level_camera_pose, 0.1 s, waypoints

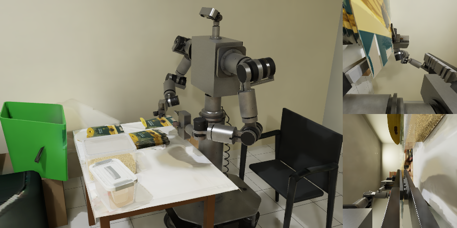R -68 731 1923, -9 1 -100, 0 100 1, 2. L 26 700 1839, -41 0 91, -1 -100 0, 78. Camera 908, 0 34 94, 100 0 0
R483683731491501400500600501002 L507675710459500591499400500078

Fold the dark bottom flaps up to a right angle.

R483683731492501400500600501000 L507674710458501591499400500078
